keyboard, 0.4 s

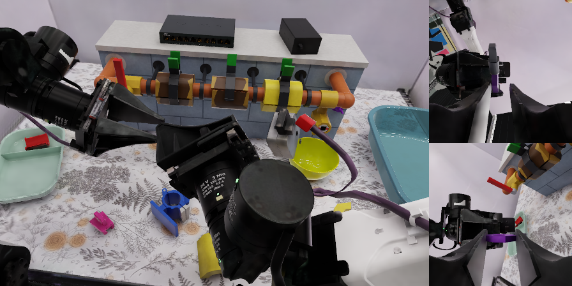R -43 267 290, -30 -8 95, 44 88 21, 38. L -78 270 303, 91 41 -7, 22 -34 91, 26. Camera 519, 3 69 72, 100 -4 0

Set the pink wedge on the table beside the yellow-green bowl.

R> x38 L> a20 w2 i1 j3
